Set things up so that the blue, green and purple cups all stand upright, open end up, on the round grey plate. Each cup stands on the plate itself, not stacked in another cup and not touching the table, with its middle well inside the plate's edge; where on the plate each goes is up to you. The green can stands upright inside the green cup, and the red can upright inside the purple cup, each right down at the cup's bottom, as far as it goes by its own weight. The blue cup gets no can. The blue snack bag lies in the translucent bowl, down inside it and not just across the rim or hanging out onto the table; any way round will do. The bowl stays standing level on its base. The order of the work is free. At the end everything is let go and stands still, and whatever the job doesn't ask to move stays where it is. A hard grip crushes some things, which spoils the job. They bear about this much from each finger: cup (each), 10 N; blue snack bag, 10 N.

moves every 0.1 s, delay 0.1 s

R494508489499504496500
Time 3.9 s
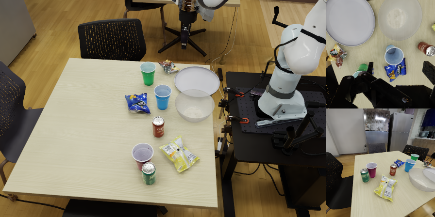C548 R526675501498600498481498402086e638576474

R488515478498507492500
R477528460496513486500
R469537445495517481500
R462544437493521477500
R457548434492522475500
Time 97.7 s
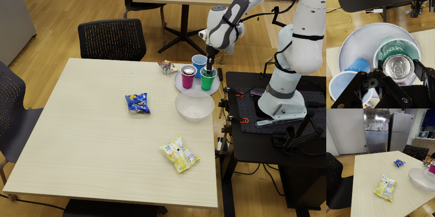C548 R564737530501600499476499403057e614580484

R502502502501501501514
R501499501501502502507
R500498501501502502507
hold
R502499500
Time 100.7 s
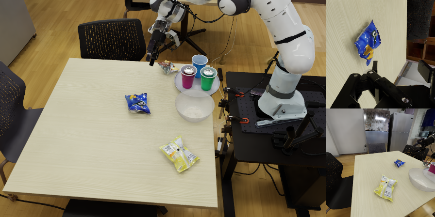C548 R478720519467552422483415450063e572617502

R475572483492495499500
R485573481494495499500
R490573481495496499500
R492573483496497499500
R493566485497497500500
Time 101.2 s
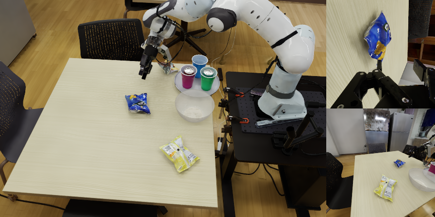C548 R472742516469549419482413454059e566637508

R494558486497497501500
R495542488497497501500
R496529489497497501500
R497520490498498501500
R499515490498498501500
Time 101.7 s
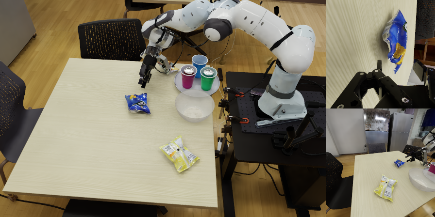C548 R471753515470549418483413454059e564647509

R500514489497498501500
R501515488497498501500
R502515489497498500500
R502512492
R501506496
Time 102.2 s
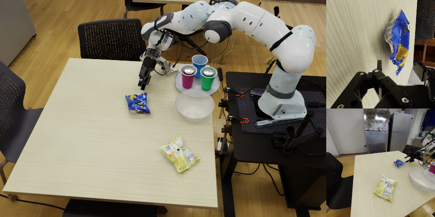C548 R471757513470547417483412456059e564650510

hold
R500495501
R501494501
R502495500
R503498499
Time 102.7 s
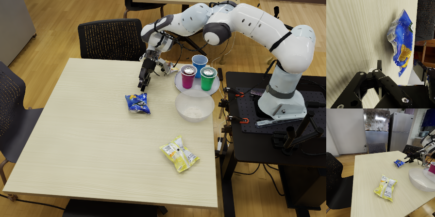C548 R470757513470547417485411456059e564652510

R503499498
R502499498
R502500499
R502500499
hold
hold
R502500499
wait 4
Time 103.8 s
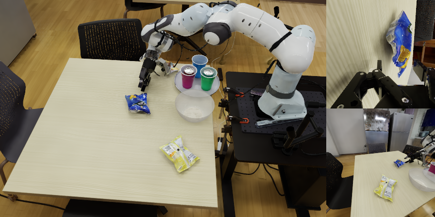C548 R471757513471546416484411457059e564652510

hold
hold
hold
hold
hold
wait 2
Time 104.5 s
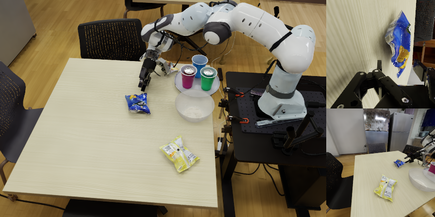C548 R471756512471546416484411457059e564651510

hold
R495504493
R491506484
R487508478
R484509474
R483508474
R484506476
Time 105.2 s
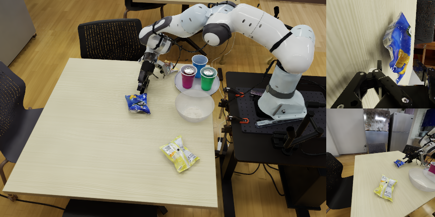C548 R469758505473547416484412456059e562651507

R485504478500503501500
R485502479500503501500
R487497483500504501480
R488492486500504501480
R490488490499504501470
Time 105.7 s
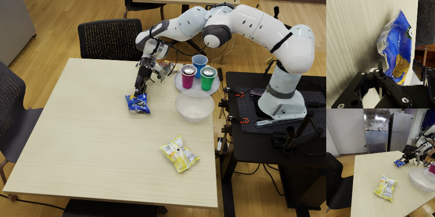C548 R466759497474548416485412455046e561650503

R491485493499503501480
R492484495499503501490
R493484496500503501500
R494488497500503501489
R494493498500503501489
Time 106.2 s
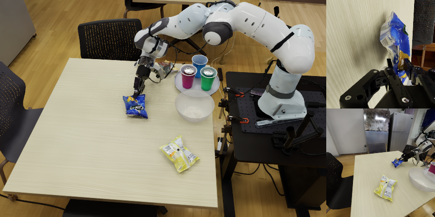C548 R465753495473547416485412455024e561646502

R495497499500503501491
R495501500500503501500
R496503501500503500500
R495503501500503501500
R495502501500503501500
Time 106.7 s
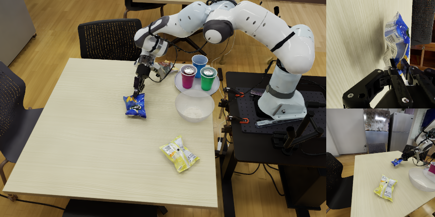C548 R464752494473547416485412455016e561644501

R496502501
R497501501
R499501502
R500494502
R500487502
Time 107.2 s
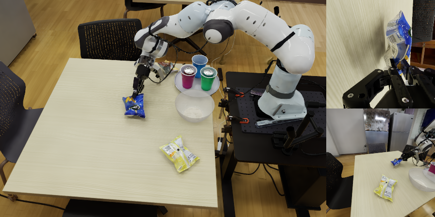C548 R463753494471547417484412456016e561643501

R500473502503497501500
R500460501505495502500
R507440500510490503500
R515426498515487504500
R540428495518485506500
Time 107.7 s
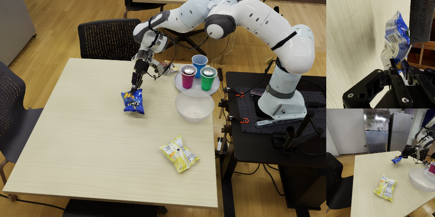C548 R462740495473551418489414450016e564633499

R563435493519484508500
R586454491518484509500
R601470490516485510500
R608480489514486511500
R609483488513487512500
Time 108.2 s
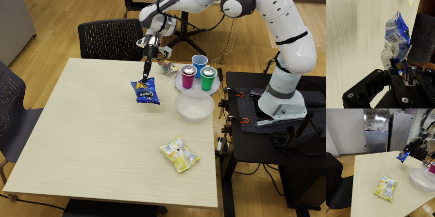C548 R485725494481566427509427432016e576606491

R607482489512488513500
R604478489511489514500
R596476491509490514500
R589475492507490515500
R568481494505492513500
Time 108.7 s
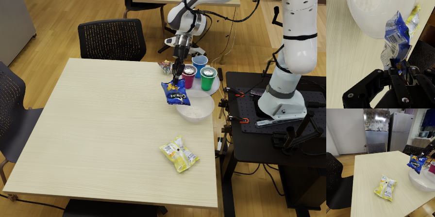C548 R523723490480572433527438426016e596588486

R549488497504495510500
R525491501503497507500
R508491505502498505500
R497490508501498504500
R492490511501499504500
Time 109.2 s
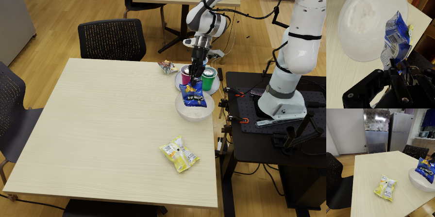C548 R537722486479572434534442426016e609581484

R490490512501499503500
R490490512
R491490511
R492492508
R495495504
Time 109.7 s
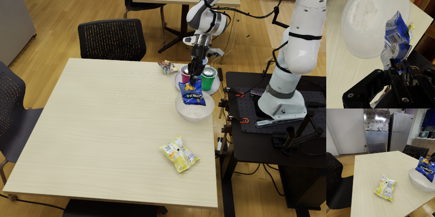C548 R535720489477573435536445425016e610581484

R498498500
hold
R501500497
hold
hold
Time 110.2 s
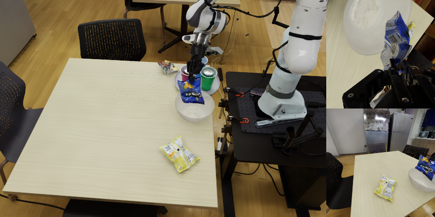C548 R535719489477572435537444426016e610581484

hold
hold
R500502501
R499502501
R499502501
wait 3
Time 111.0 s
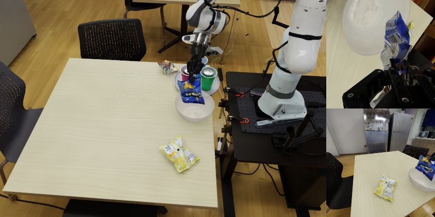C548 R535720489477572434537444426016e609581485

hold
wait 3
R500510499
R500521499
R500532499
R498540500
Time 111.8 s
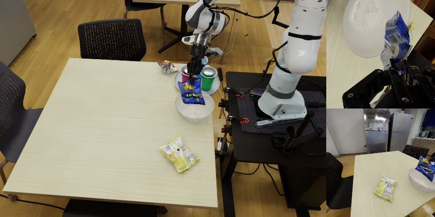C548 R536723489478572434535443426016e606583485

R497542500
R495541502
R495536503502500502500
R494531504502501503500
R494527504503501503500
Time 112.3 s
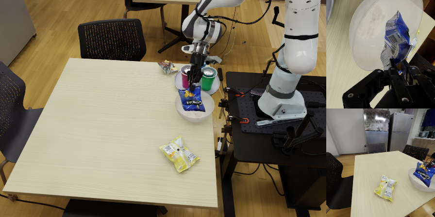C548 R536735488479571432535441427016e596588487

R495525504503501503500
R496519504503501503500
R496513503503500503500
R496509503503501503518
R496506503503501503518
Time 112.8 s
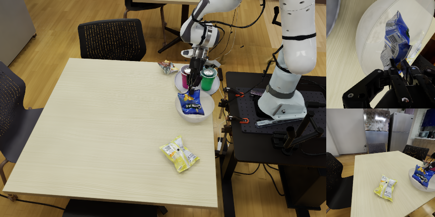C548 R536740488479570432535441428018e591591489

R496505503503501503515
R497505503503501503506
R498504502503500502500
R500503501
R502502500
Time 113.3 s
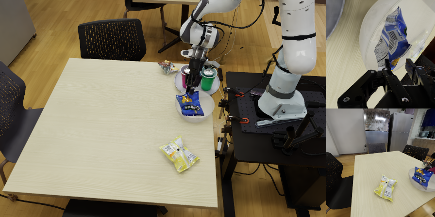C548 R534741489477572434537443426033e591591489

R502501499
R502500499
R502500499
R502499499
R503494504
R505488509
R506480513
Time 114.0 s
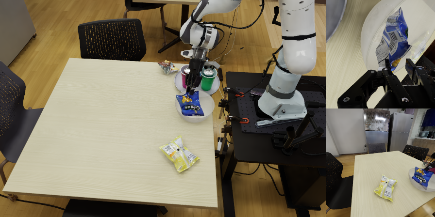C548 R535741490477572434536444426033e591591489

R507473516
R507454516
R508438514
R507422508497501499540
R507414503497501499540
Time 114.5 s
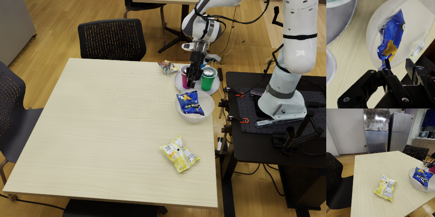C548 R535731497477573436537446425036e599587489

R508422497497501499540
R509435494497501499540
R510457492497501499530
R511475492497500498521
R511487493497500497512
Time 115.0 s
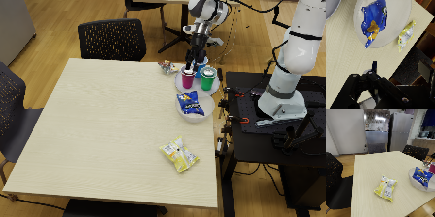C548 R535711498474572436538446424084e615580485

R510493495498499496500
R509494496498499496500
R508493497498500497500
R505492498
R503493499
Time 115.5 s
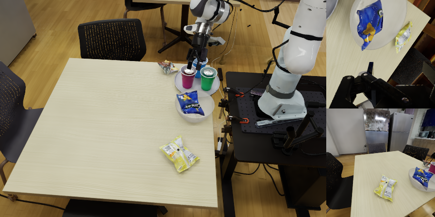C548 R537710497477572435536444425086e617579485

R502495498
R501498498
R500500498
hold
hold
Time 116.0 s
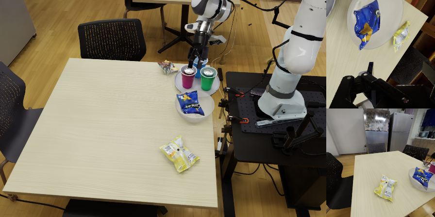C548 R538709497477572434536444426086e619579484

hold
hold
hold
R499501501
R499501501
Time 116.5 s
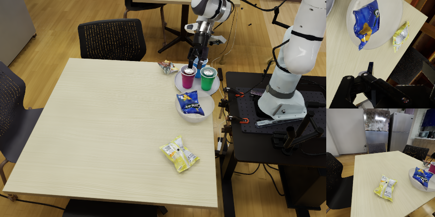C548 R538709496477572434536444426086e619579484

R499501501
R499501501
R499501501
R499501501
R499501501
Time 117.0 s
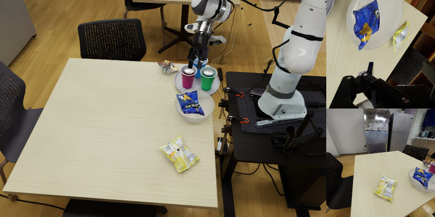C548 R538709496477572434536444426086e619579484

R499501501
R499501501
R499501501
R499501501
R499501501
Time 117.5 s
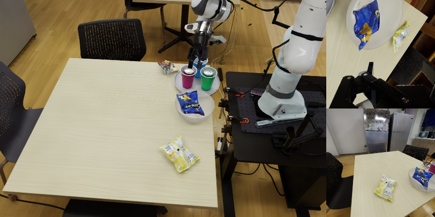C548 R538709496477572434536444426086e619579484

done
